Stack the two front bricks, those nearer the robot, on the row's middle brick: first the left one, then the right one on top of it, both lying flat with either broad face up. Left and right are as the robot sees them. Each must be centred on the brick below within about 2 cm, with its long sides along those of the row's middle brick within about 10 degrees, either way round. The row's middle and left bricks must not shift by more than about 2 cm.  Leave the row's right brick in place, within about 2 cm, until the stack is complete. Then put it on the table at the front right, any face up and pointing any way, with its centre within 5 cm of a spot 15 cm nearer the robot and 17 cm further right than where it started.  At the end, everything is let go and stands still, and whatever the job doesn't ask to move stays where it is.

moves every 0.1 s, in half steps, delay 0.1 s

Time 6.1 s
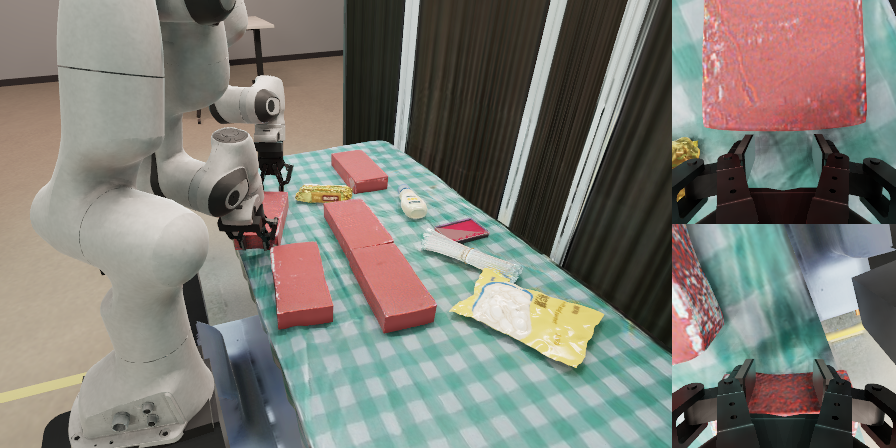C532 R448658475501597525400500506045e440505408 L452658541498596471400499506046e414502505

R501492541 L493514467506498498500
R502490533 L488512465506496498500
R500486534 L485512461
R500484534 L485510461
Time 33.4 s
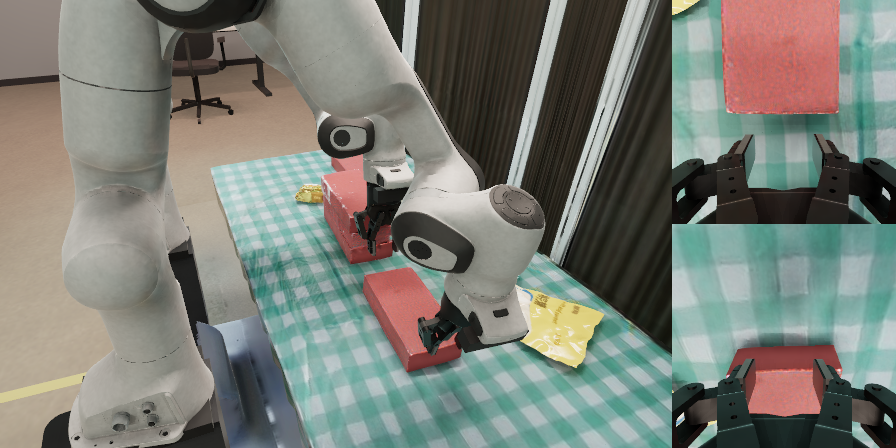C532 R545645379494597525403500476045e464504375 L526642447504598481404499473046e433510477

R501490504 L505510503
R501490504 L504510502
R501490504 L500510500
R501490504 L500508497
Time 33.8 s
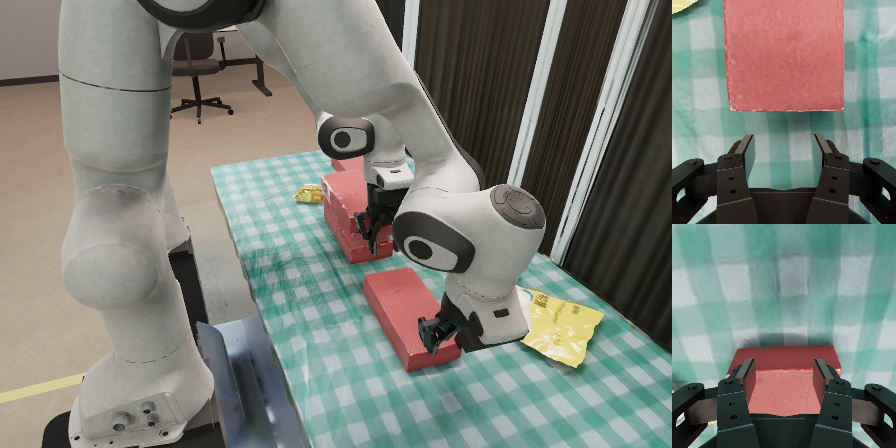C532 R545645379493597525403500475045e464504375 L527643448505598482403500474046e433511477

R500490503 L499504496
R498492501
R498494501
R498494501
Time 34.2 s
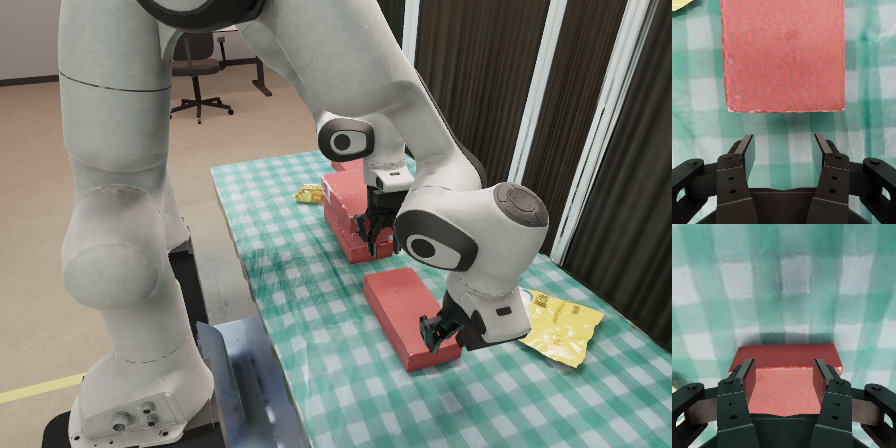C532 R545644379493597525403500475045e464504375 L527644447505598481403500475046e434511477

R497496503
R497498503
R497500503
R496502501
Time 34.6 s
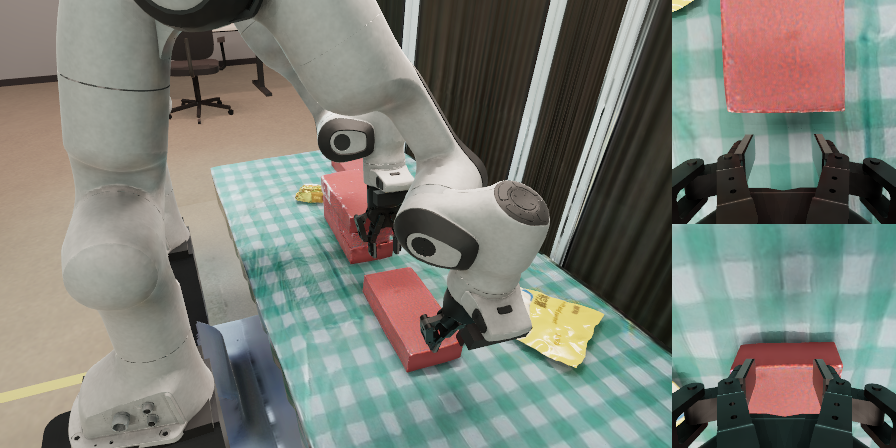C532 R545643380493596525403500475045e464503375 L527644447505598481403500475046e434511477

R496502501
R496502498
R496502498
R496502498
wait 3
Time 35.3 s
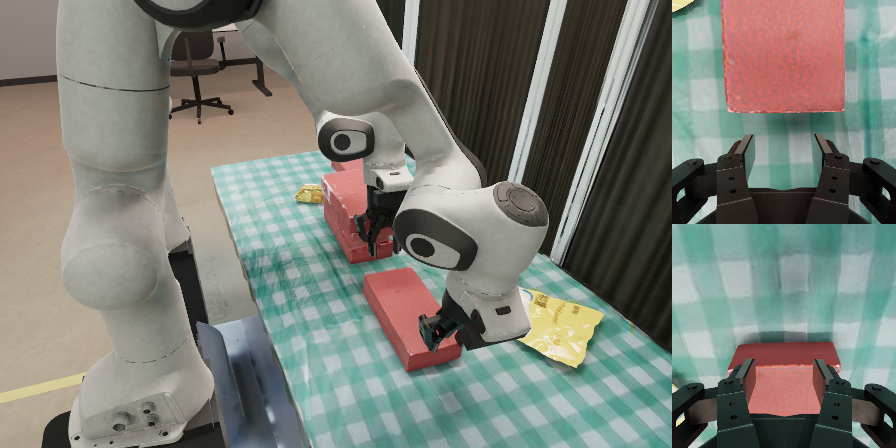C532 R545644380493596526403500475045e464503375 L527644447505598481403500474046e434511477

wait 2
R510514499499498498500 L509512495
R520530499 L516528488500498500500
R519546497 L516546488
R520562496 L518562490
R521572497 L515572493
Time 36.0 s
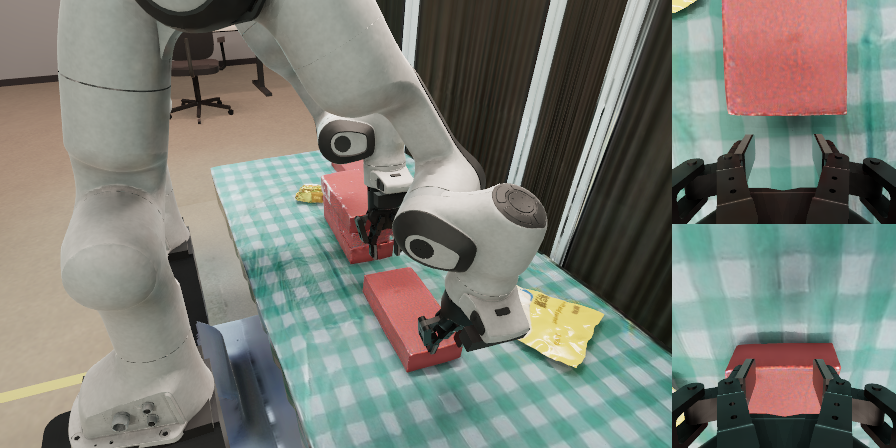C532 R545645380493597525404500473045e465504375 L527645447505598481403500474046e435512477

R523576499 L513574494
R524570503 L513566491
R523562509 L516556488
R520546520 L517538477
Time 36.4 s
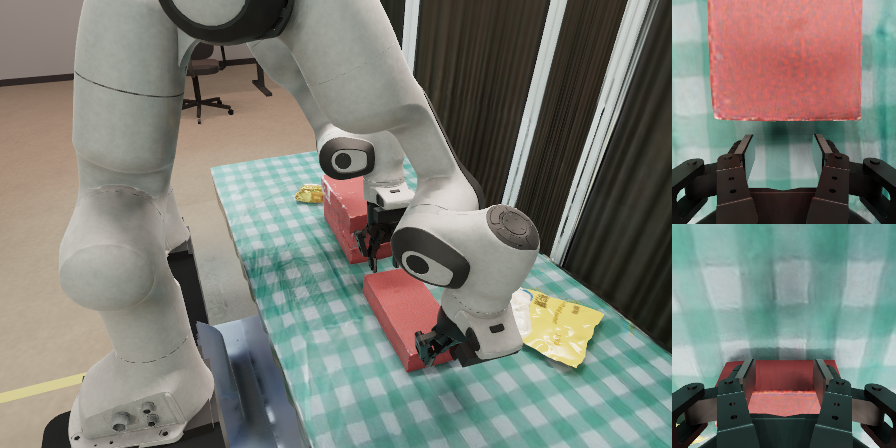C532 R544653379492597524404499473045e470507376 L527654446505598481404500473046e439516476

R516534531 L518526469
R511524538 L516516463
R506522540 L512510458
R500520534 L508508464
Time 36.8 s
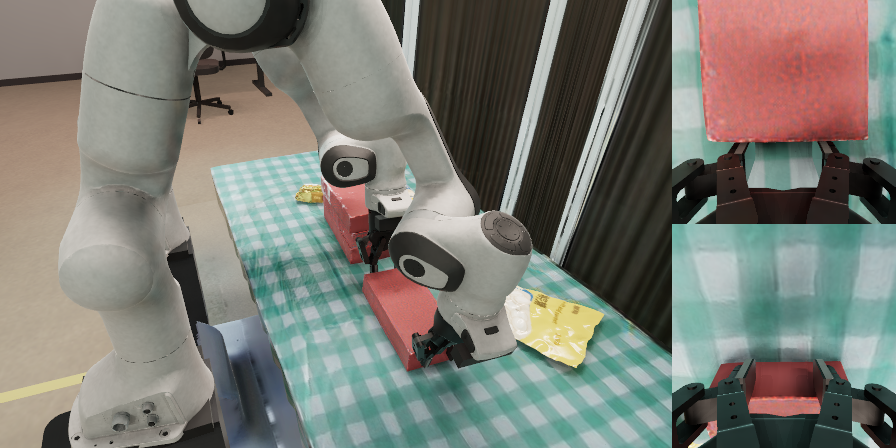C532 R544656382492597524404499472045e472509377 L528656444505598481403500474046e442518475

R496520538 L507508462
R496518538 L507508462
R496516538 L506506464
R496502538 L506494464
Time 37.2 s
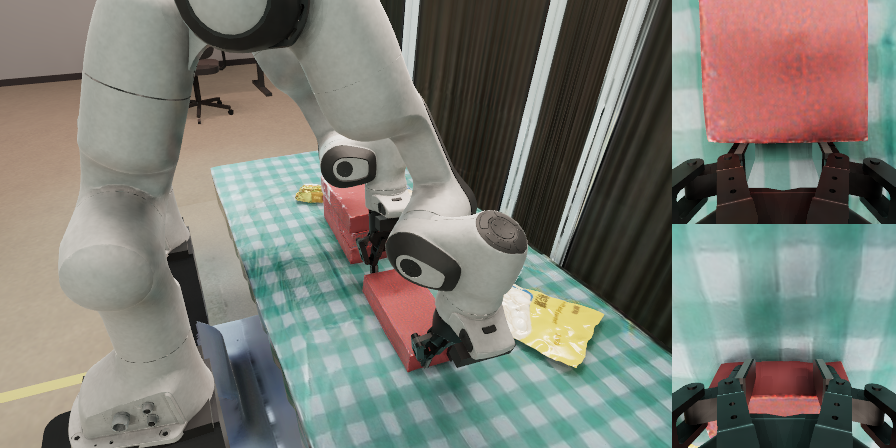C532 R544657382493597524404500472045e472508377 L528656443505598481404500473046e441518475

R494488536 L504480462
R492462536 L501454462
R490436535 L499428462
R489428536 L496422461
R484426540 L491424465
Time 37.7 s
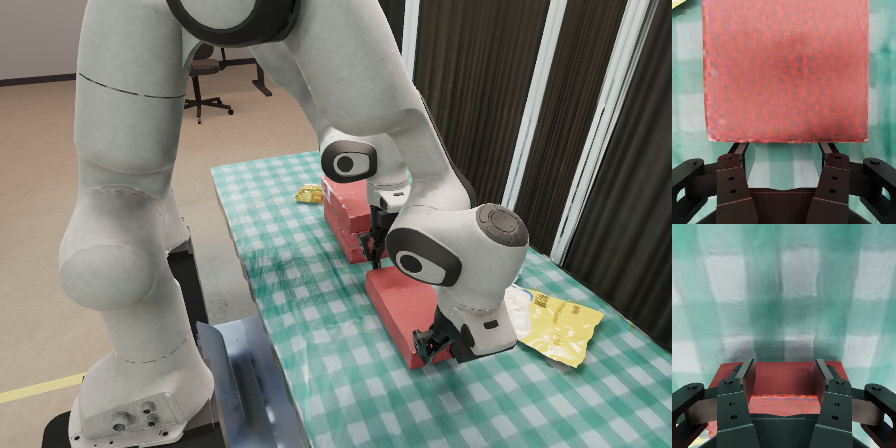C532 R544653382495597523404502473045e469507377 L529652442506598480404501473046e440516475

R481448543505502506500 L487448469
R480470544505500506500 L485472471
R480488544504500507500 L482490470504500505500
R480498544504500507500 L484500469504500505500
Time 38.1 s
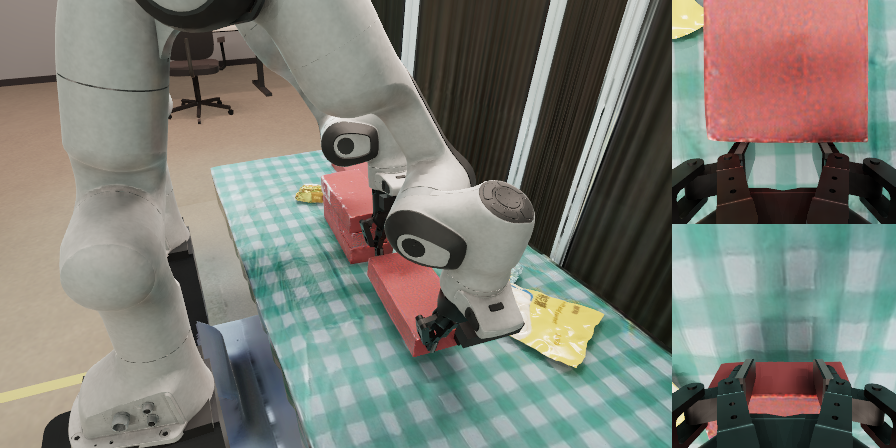C532 R545645381496597524404503473045e463503375 L530644442507598480404501473046e435512476

R483500544502500509500 L487500469504500505500
R484500543504500507500 L490498469
R485498544504502507500 L490498469
R485498544504502507500 L491498468
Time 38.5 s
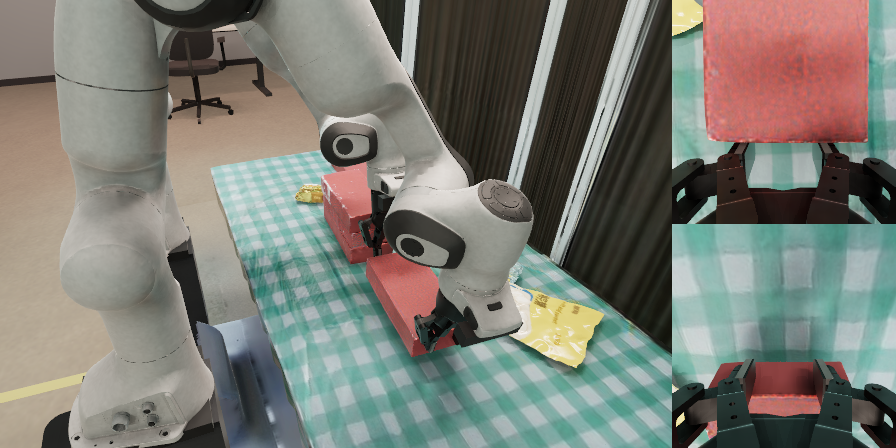C532 R544645381496597523404503473045e463503375 L529644442507598480404501473046e435512476

R485498544504502507500 L491498468
R478498532504502507500 L483496459
R470498523504502507500 L475496450
R452498502504502507500 L456496427
R436498484504500507500 L441494411
R423496466504500505500 L427492391
R416492454505500503500 L421490381
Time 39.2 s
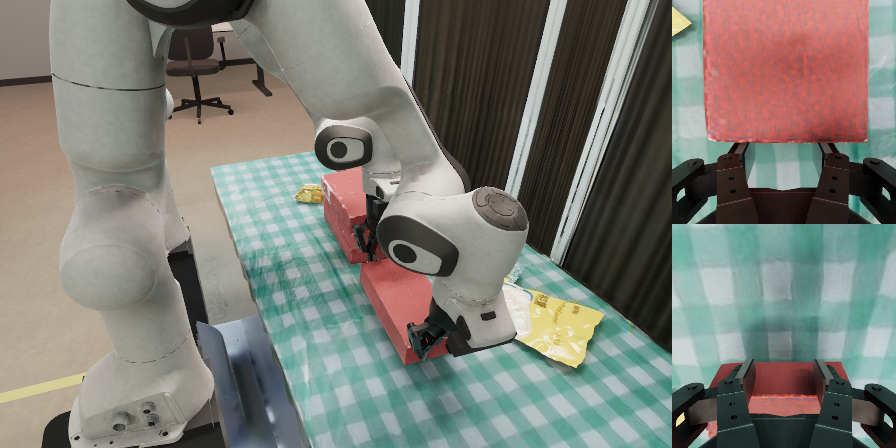C532 R539646376494597523404501473045e461502373 L524645437505598480404499473046e434512474

R416492454 L420492379
R418494457 L422494382
R427502468 L429502393
R434512475 L435510400
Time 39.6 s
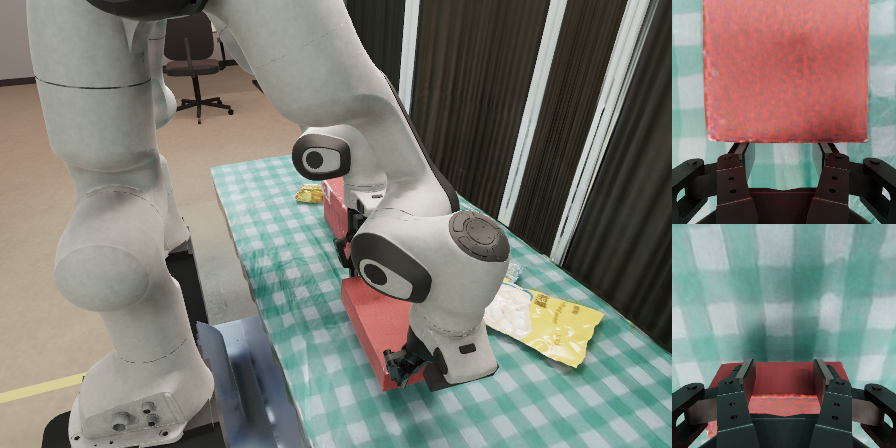C532 R528647363494597523403500474045e456500369 L514645424504598481404498473046e430510470

R444524487 L446522412
R452536496 L456532422
R465544509 L469540434
R476552515 L482548442
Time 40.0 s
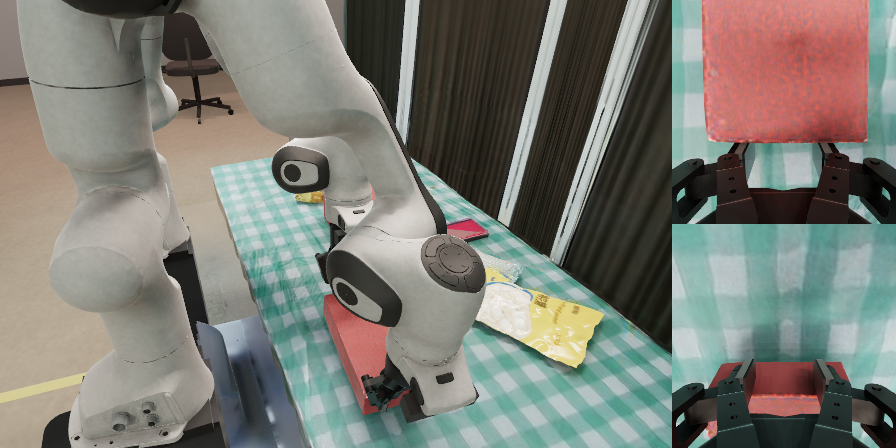C532 R520650355494597523404500473045e455499367 L505648416503598481404498473046e428509467

R486554523 L491550450
R494554526 L498550452
R498548531 L502542456
R502542530 L505534456
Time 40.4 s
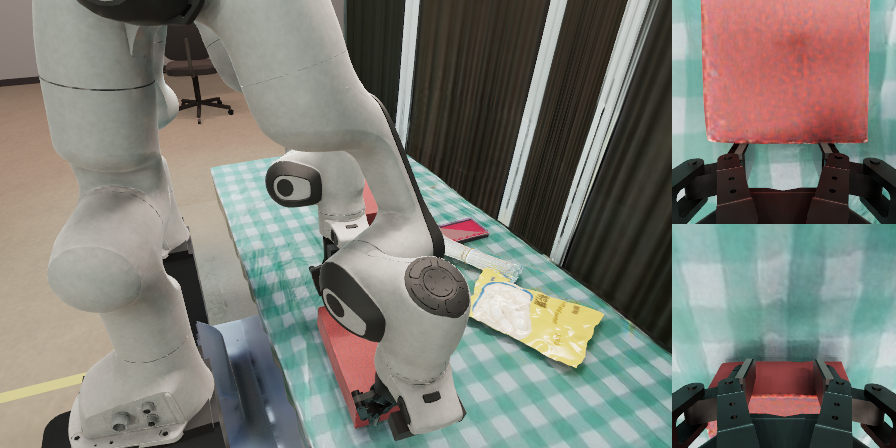C532 R518655354495597523404501473045e458501367 L503654415503598482404498473046e430512465

R505530530 L509520455
R506524529 L511510454
R506520529 L511506454
R506520529 L511506454
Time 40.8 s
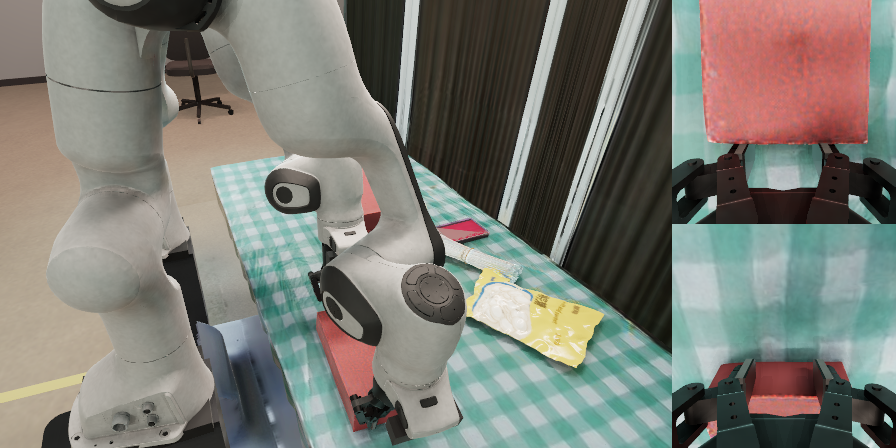C532 R517657354495597523404501473045e461502367 L502657415503598482404498473046e432513464

R506520529 L511506454
R506520529 L511506454
R506520529 L511506454
R506520529 L511506454
R510516515 L506508471
R514510498 L503510485
R518508484 L497508500
R521504472 L492506515
R521482463 L488482526
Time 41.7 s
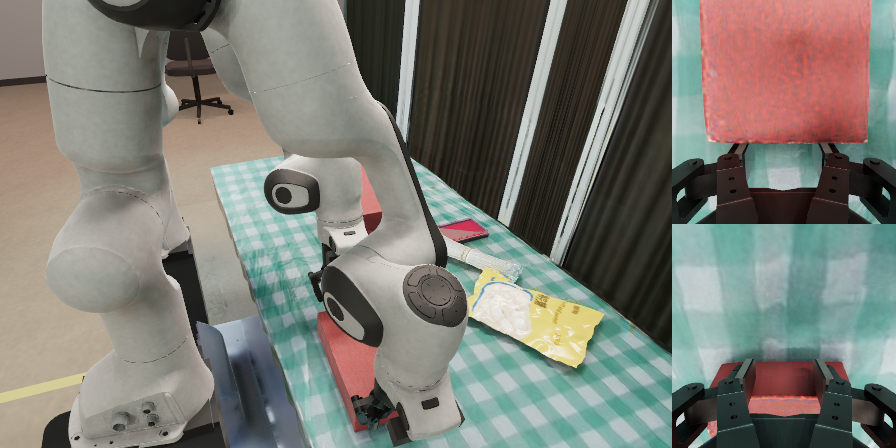C532 R518657353495597524404502473045e460502367 L502657415505598482404499473046e432513464

R522460455 L486458536
R523414456500500503540 L486406536502502499539
R521372463501504502540 L483364536500502500539
R520346475503506500537 L478342532501502502537
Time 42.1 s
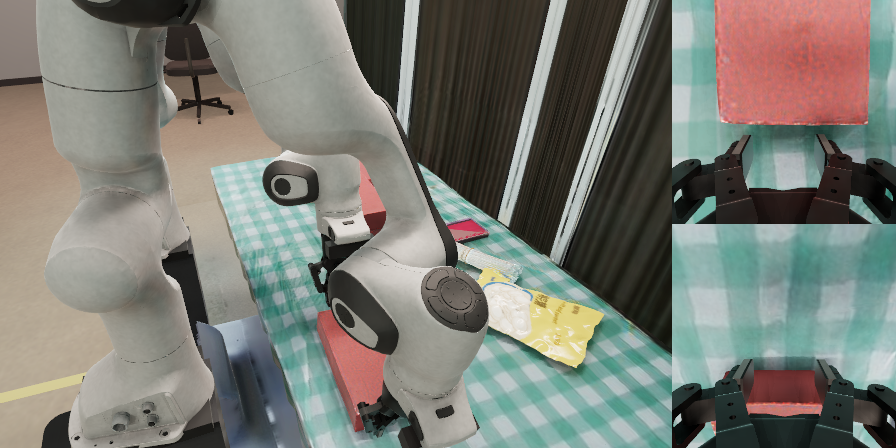C532 R519651348492597524404499471052e457500365 L503651418506598481404501473053e428510467

R517336483504506499529 L475338532503502503528
R509360489503506497520 L472368532503502503519
R505388490502506499512 L474400531505500503510
R500434494 L475446527505500503500
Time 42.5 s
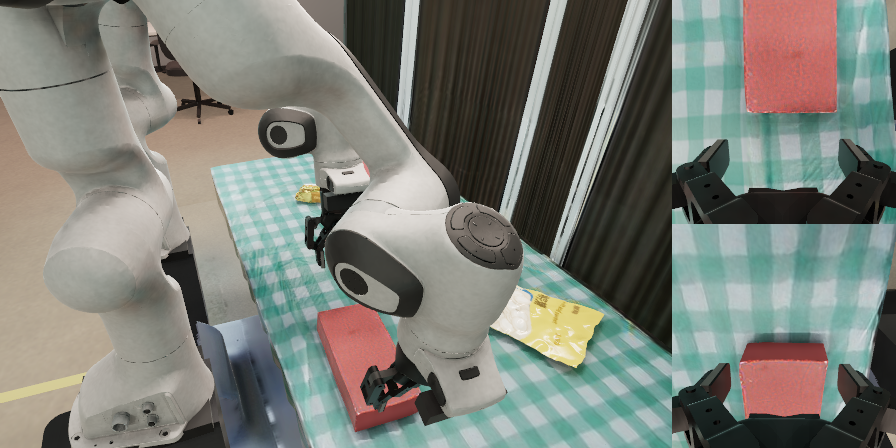C532 R522630345494597524404501471083e439496361 L503628419507597479404501474085e414501474

R500468497501506504500 L478482524507498505500
R502490496500504506500 L481502521507498505500
R502500496500504506500 L484510519507498505500
R503502495500504506500 L489510518507498505500
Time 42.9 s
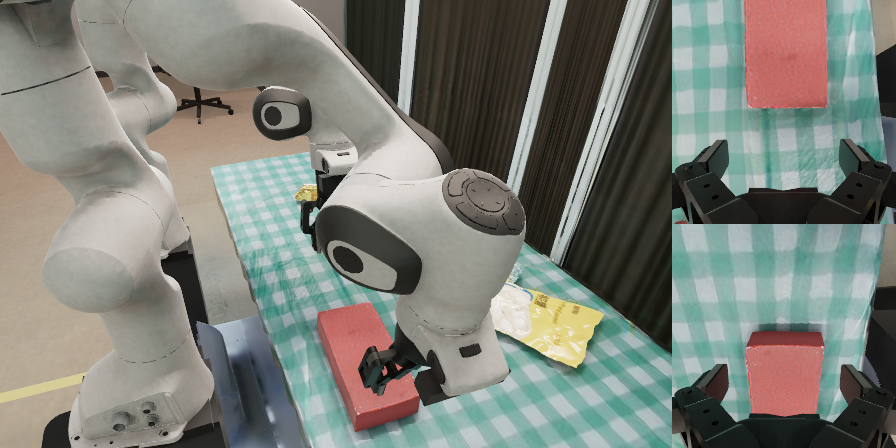C532 R521624345495597525404502472085e432495361 L501623420507597478403501474085e408498476

R503502495500504506500 L492506515507498505500
R506502495 L493504514505498503500
R508502493 L497502508
R509502495 L498500504
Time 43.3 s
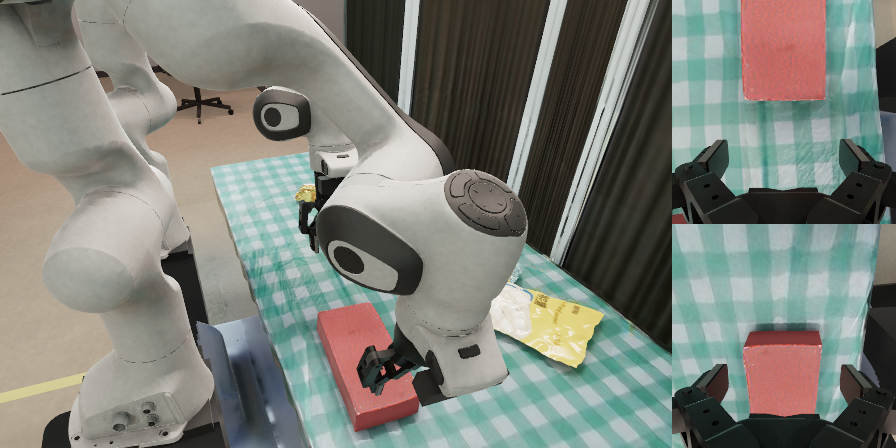C532 R521624344494597525404501473085e432495361 L500624422505598481404500473085e409498476

R507502499
R504502502
R503502503
hold
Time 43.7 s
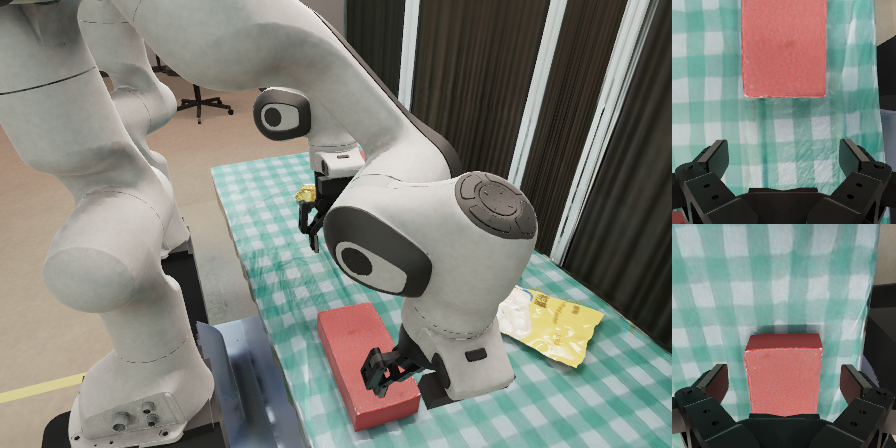C532 R522624344493597525404500473085e434495361 L500624423505598481404500473085e409498476

hold
hold
hold
hold
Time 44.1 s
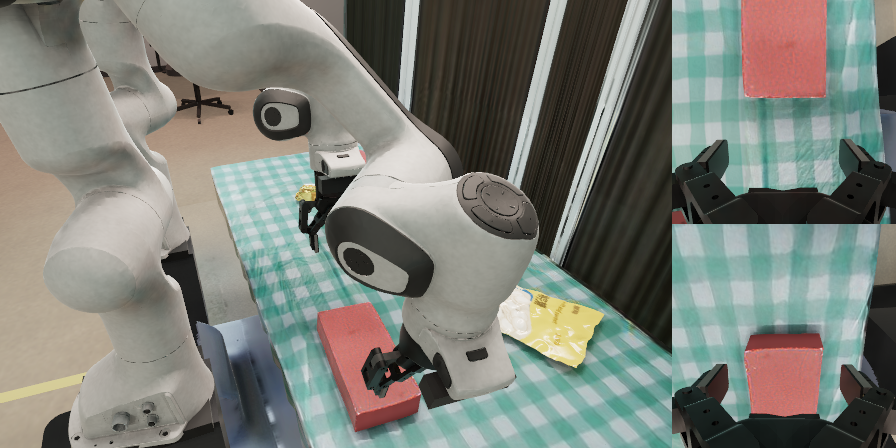C532 R522624344492597525404499473085e434495361 L500624423505598481404500473085e408498476

hold
hold
hold
hold
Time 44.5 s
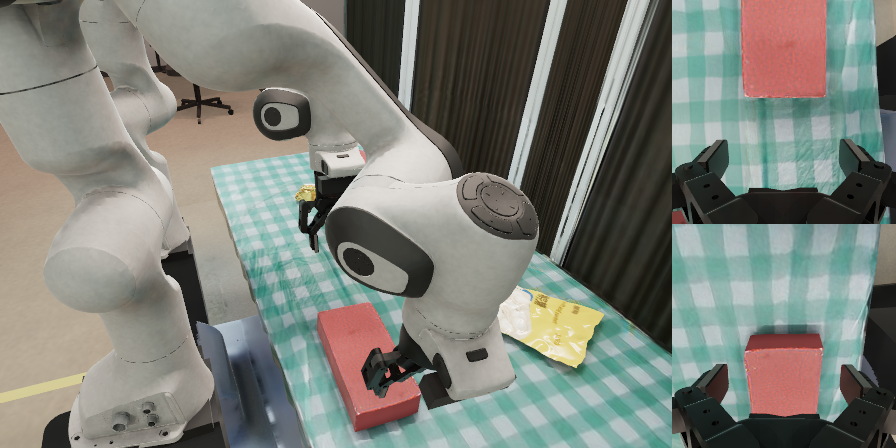C532 R522624344492597525404499473085e434495361 L500624423505598481404500473085e408498476

hold
hold
hold
hold
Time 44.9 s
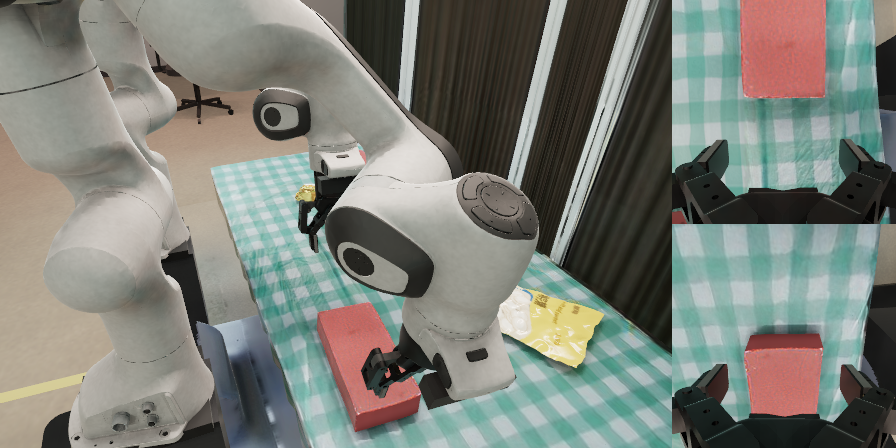C532 R522624344492597525404499473085e434495361 L500624423505598481404500473085e408498476

hold
hold
hold
hold
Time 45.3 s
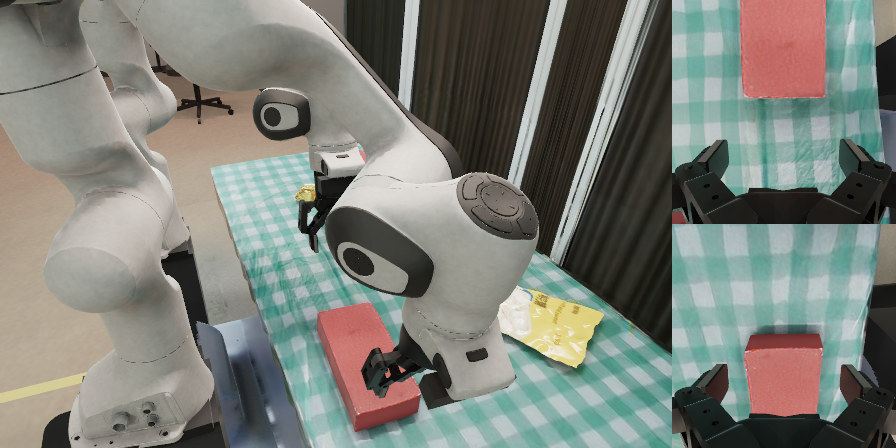C532 R522624344492597525404499473085e434495361 L500624423505598481404500473085e408498476

done
